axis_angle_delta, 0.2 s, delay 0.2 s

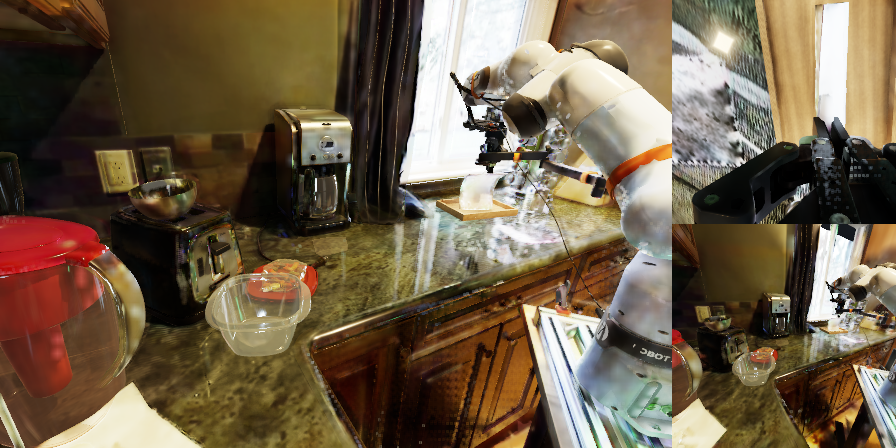R 714 216 163, -1 -2 -100, 85 52 -2, 8. Camera -585 336 416, 87 32 -38, 35 -94 3

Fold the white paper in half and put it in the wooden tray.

position: 3.5 2.5 -5.1; rotation: 0.86 -0.48 -0.14 1.5; gripper: 0.0
